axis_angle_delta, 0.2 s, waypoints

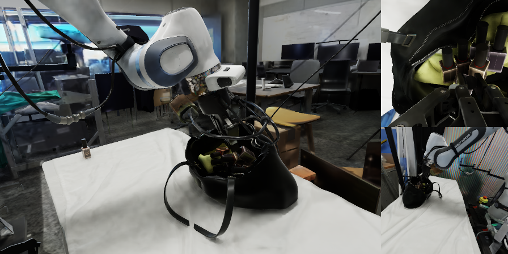R 704 -67 156, 35 -12 -93, 34 94 0, 17. Camera 317 -473 397, 51 80 -32, 83 -55 -4

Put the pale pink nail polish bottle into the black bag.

position: -0.2 0.1 0.1; rotation: 0.22 -0.97 0.06 0.1; gripper: 0.0
